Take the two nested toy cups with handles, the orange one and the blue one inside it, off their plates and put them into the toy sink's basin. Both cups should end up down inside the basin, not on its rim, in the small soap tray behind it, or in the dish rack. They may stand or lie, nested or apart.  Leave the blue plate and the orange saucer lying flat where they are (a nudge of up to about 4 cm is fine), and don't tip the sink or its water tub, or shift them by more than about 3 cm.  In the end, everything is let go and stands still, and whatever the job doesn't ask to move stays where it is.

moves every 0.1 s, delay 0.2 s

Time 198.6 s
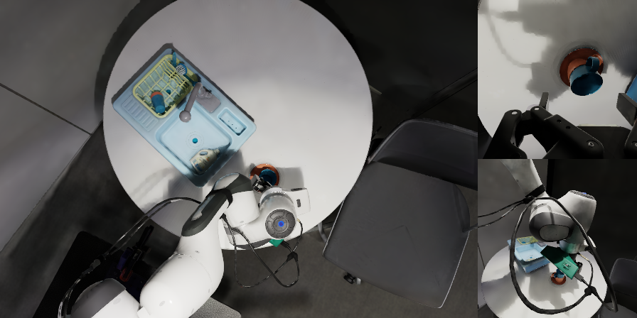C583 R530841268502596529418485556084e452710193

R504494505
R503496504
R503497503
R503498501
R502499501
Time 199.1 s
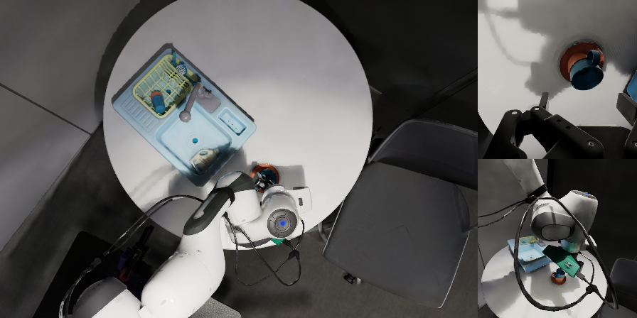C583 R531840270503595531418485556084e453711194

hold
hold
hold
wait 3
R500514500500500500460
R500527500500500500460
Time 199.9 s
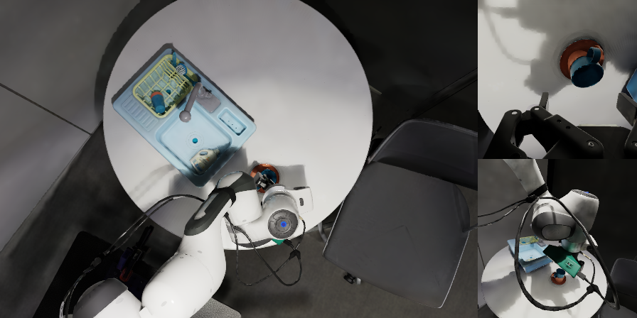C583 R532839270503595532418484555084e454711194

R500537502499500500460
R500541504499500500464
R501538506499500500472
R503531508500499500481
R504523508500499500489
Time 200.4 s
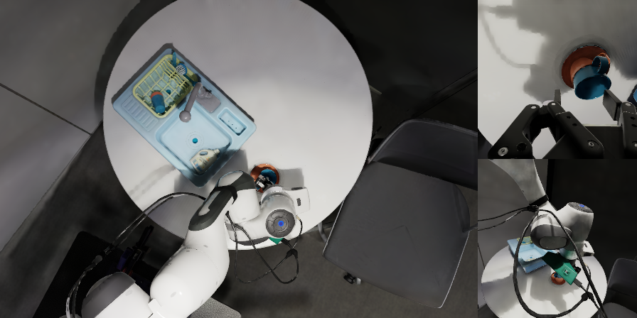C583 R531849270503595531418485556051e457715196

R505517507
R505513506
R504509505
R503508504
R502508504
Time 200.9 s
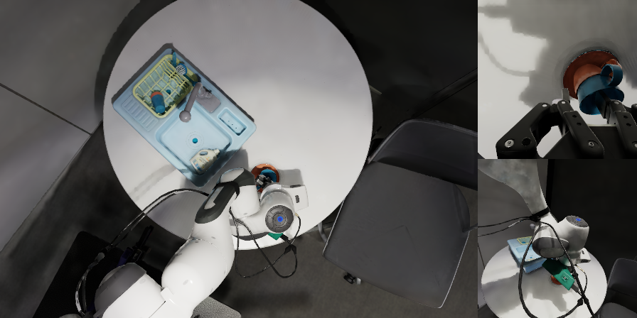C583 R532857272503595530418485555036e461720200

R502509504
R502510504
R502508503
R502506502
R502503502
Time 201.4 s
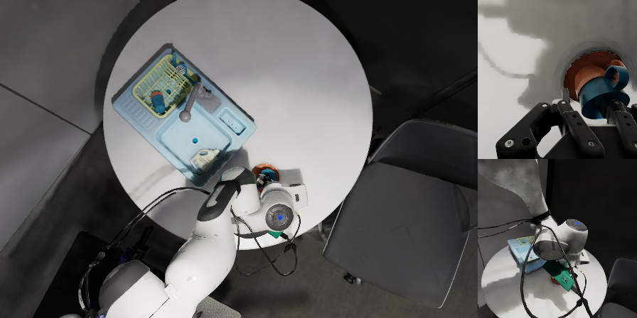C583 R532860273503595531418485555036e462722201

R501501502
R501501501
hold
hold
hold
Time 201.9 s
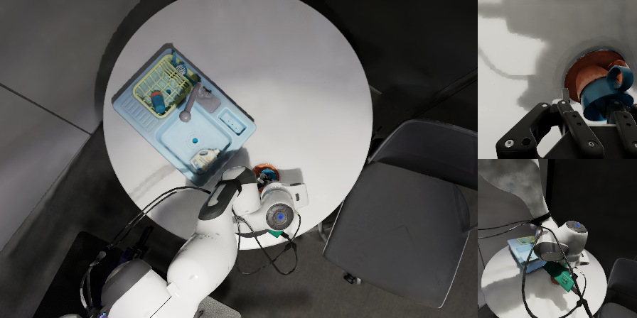C583 R532861274503595531418485555036e463723201

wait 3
R500499500500500500464
R500499500500500500464
R500499500500500500466
R500500500500500500475
R500500500500500500484
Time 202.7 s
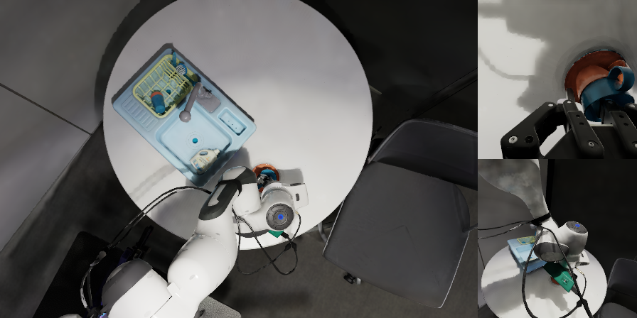C583 R532861274503595531418485555020e463723201

R500500500500500500490
R500500500500500500490
R500500500500500500490
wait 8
R496478501
R493456501
R483442504500499500491
R472434504500497501491
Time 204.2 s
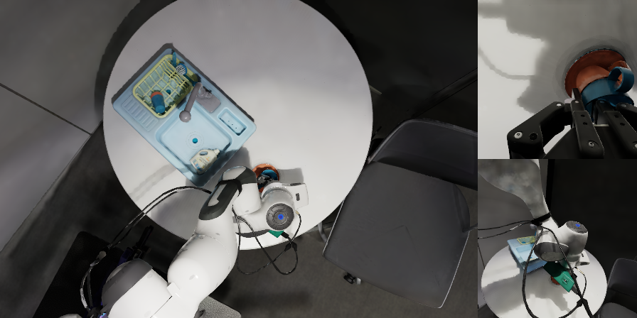C583 R533860274504595531418485555009e462722201

R453437504498493501491
R440443503497490501491
R436457502496489501491
R437467501496489502491
R441475501496489502491
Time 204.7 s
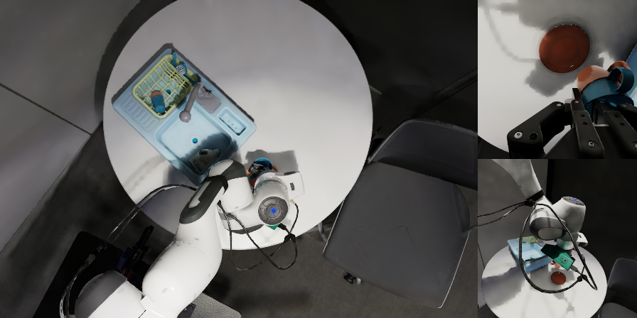C583 R525840282503593535414484548009e453713197

R455483496496492501491
R457486497496491501491
R456487500496490501491
R452487504497489501491
R459488501497490500491
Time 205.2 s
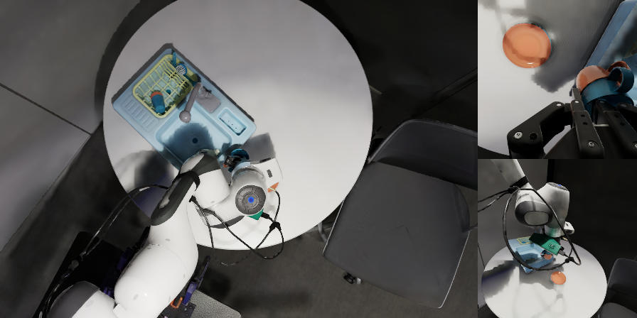C583 R508833288498593536408484537009e445707194

R458489502497490500491
R457491503497490500491
R453491506497489500491
R461492502497491500491
R462494503497493499491
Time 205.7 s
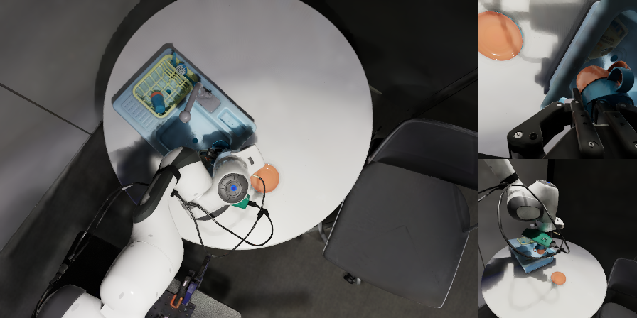C583 R495830295494593536405484526009e441706194

R465495503496494499491
R467496503496495499491
R470497503496497499491
R475497501497498499491
R482497498497499499491
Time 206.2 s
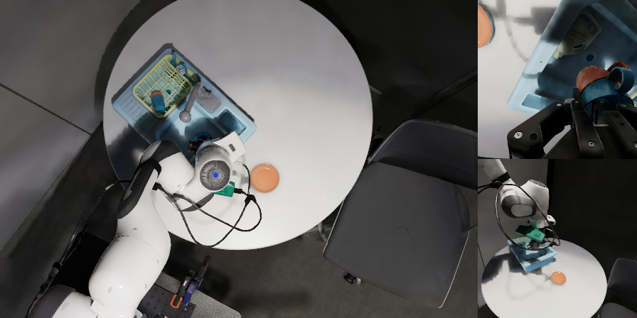C583 R482830301491593535403484518009e438705196

R486497497
R489498497497501499491
R490498498497501499491
R490499499497501499491
R490499499498501499491
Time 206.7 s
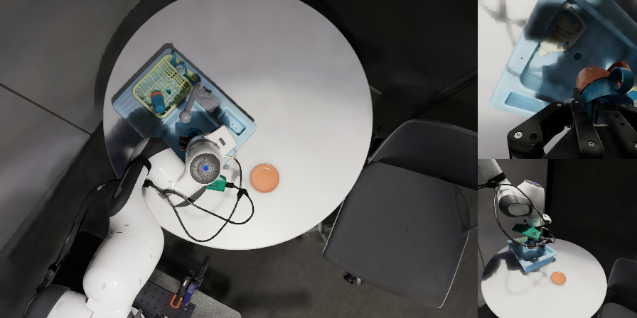C583 R476830304489593534403483515009e437705196

R490499500498501499491
R493499500498502498491
R495500498498502498491
R497500497498502498491
R499500496498501498491
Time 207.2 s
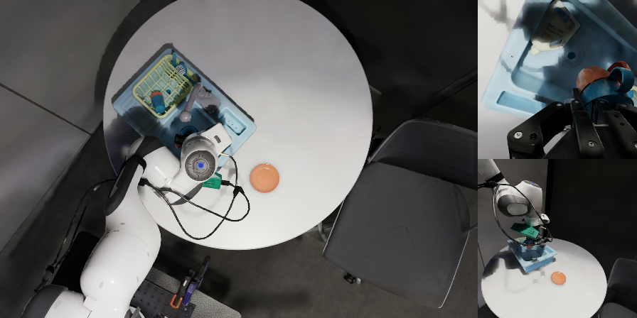C583 R473830305489593534403483515009e436705197

R500500495498501498491
R500500495498501498491
R500500495
R499500495
R499500495
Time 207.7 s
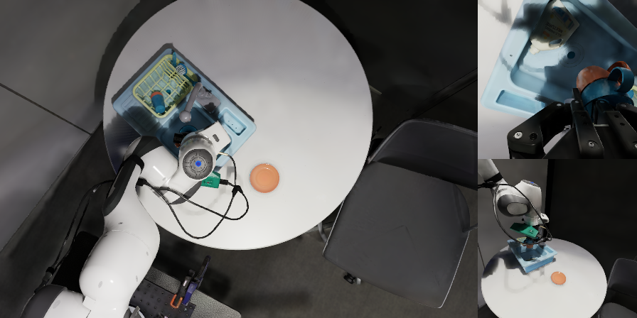C583 R472830306490594534403484516009e436705197

R500499496
R501498497
R501497497
R500497498
R499498499
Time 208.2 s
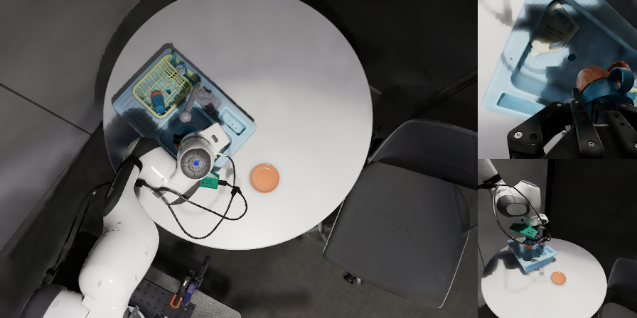C583 R472830305491594533403485517009e435705197

hold
hold
hold
hold
hold
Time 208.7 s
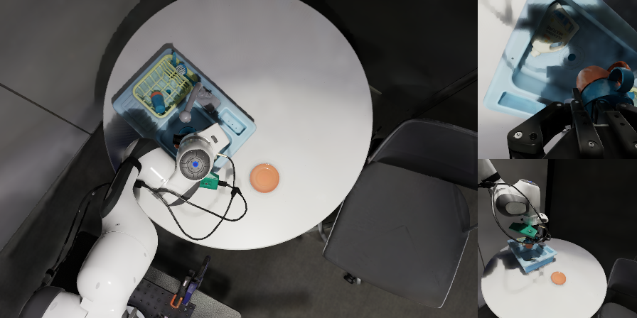C583 R472830304491594533403485517009e435705197

R500515503
R499530506499500501491
R499541510
R500543513
R501542514
R502537516
R503531517
R503526517
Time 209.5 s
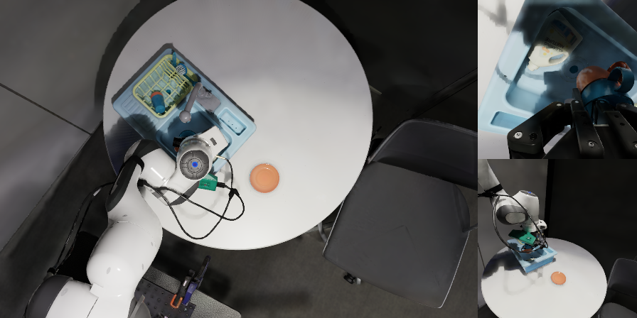C583 R471841304491595531403485518009e438708201

R502522516
R502518516
R501516515
R501516515
R501516515
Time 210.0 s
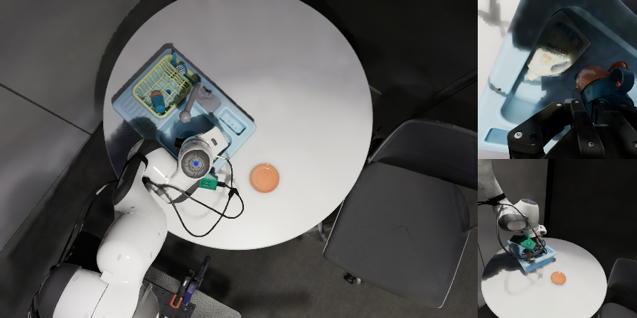C583 R471848305492595530403486518009e440712206

R501516515
R501513514
R501511514
R501508513
R501507513
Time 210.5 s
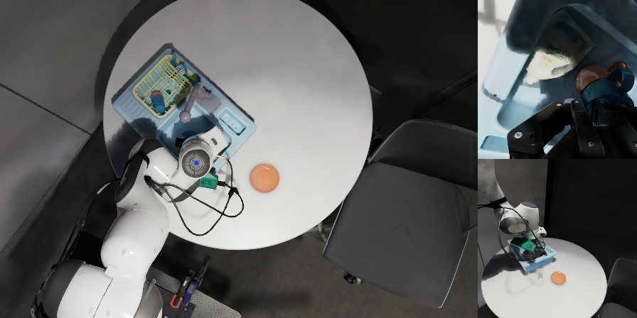C583 R471851305492595530403486518009e441714208

R501506513
R501506512
R501506511
R501505507
R501503504
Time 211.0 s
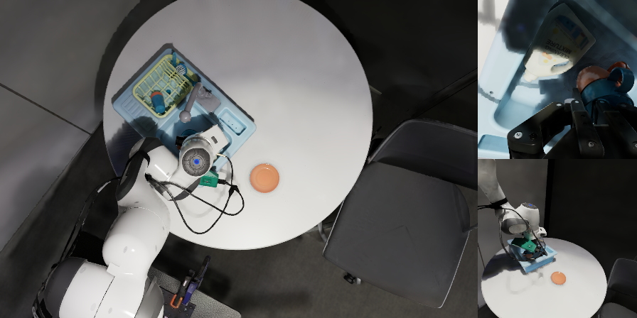C583 R471852307491595531402486517009e442715209

hold
hold
R500499498
R499499498
R499499498
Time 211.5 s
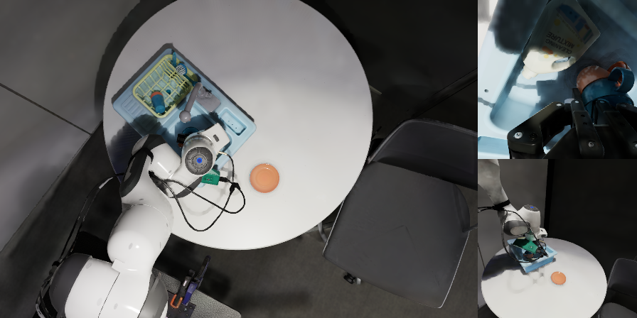C583 R472853309491594532403484517009e443717210

R499499498
R499499498
R499499498
R499499498
R499499498
R499499498
R499499498
R499499498
R499499498
R499499498
R499499498
R501475493499500500540
R502452487499500500540
R504432478499500501540
R506420469498500501540
R505434468498501501540
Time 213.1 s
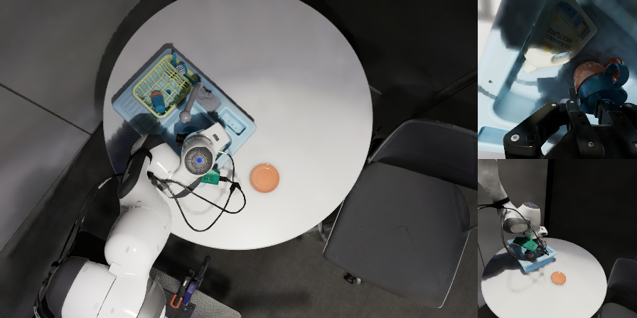C583 R472848309491594533402485516023e442714207

R504453471498501501540
R500477478497501500540
R499494485497501501533
R499502491497501501524
R500504494498502501516
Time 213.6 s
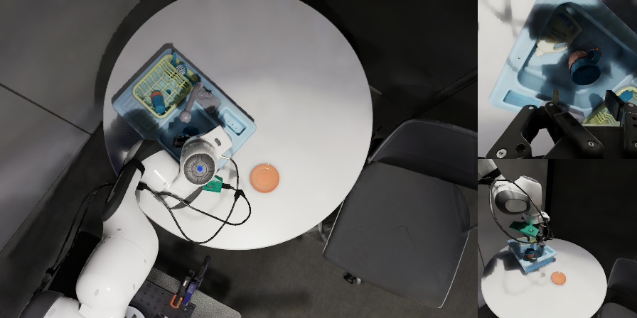C583 R474827302490594534402485515064e435703194

R501502496498502501508
R502501497
R502500498
hold
hold
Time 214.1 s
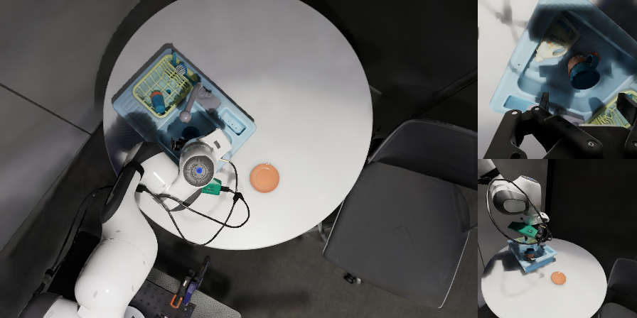C583 R474828301490594533403484516084e434703193

hold
R500498502
R500498502
R501498502
R501499501
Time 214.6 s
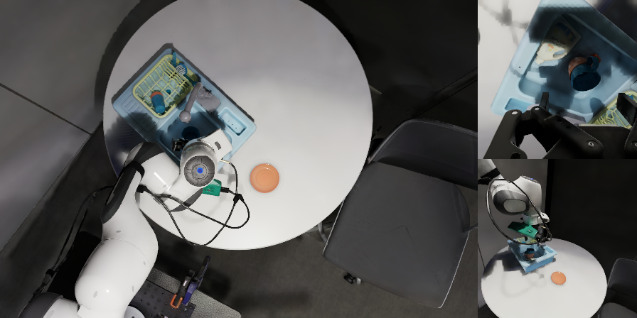C583 R474828300490594532403484517084e434703193

hold
hold
hold
hold
hold
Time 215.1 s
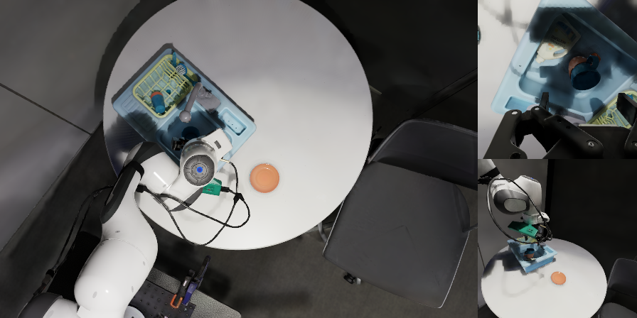C583 R474828300490594532403484517084e434703193

hold
hold
hold
hold
hold
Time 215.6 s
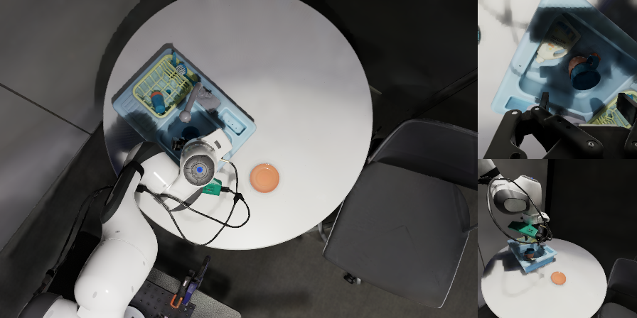C583 R474828300490594532403484517084e434703193

hold
hold
hold
hold
hold
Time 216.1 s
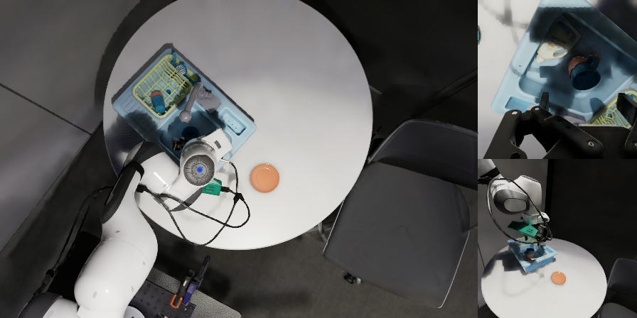C583 R474828300490594532403484517084e434703193

done
